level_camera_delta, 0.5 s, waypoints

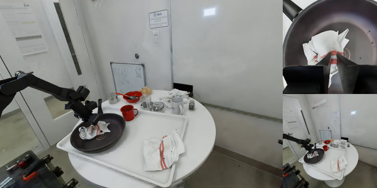R -344 469 661, 22 93 28, 81 -2 -58, 7. Camera 554, -6 43 90, 99 14 0

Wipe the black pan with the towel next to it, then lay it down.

R486488501496499505493
